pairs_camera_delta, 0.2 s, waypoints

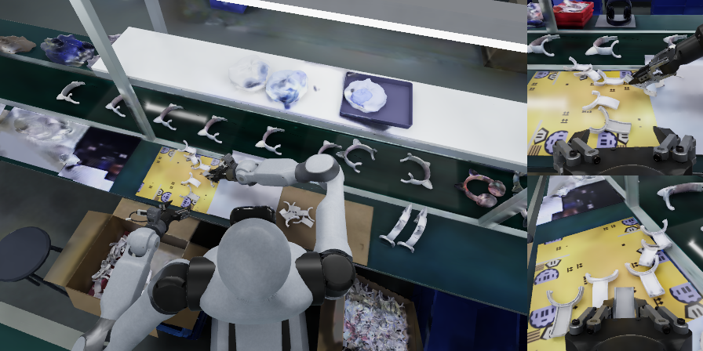R -271 -4 1418, -69 3 72, 53 -65 54, 28. L -358 121 1275, 20 -37 91, 97 19 -14, 90. Camera 1271, 0 -52 -85

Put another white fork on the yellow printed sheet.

R: position x=-13 y=-4 z=+9 rotation rx=+1.5 ry=-0.6 rz=-0.1 grip=-11
